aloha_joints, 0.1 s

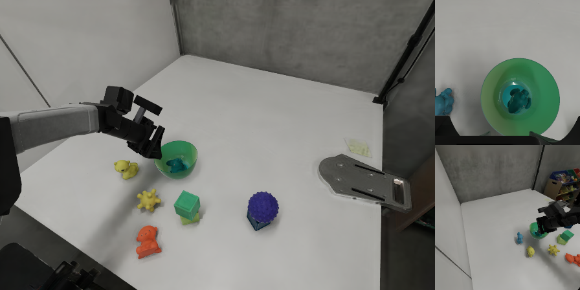R joints 16 141 111 -27 20 22, 552 116 135, 58 -19 -80, -23 -97 6, 52. Camera 224 -302 668, 61 33 -72, 45 -89 -3
[0.281, 2.469, 1.935, -0.468, 0.344, 0.392, 0.71]

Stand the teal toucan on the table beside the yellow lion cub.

[0.222, 2.504, 2.023, -0.554, 0.286, 0.369, 0.70]
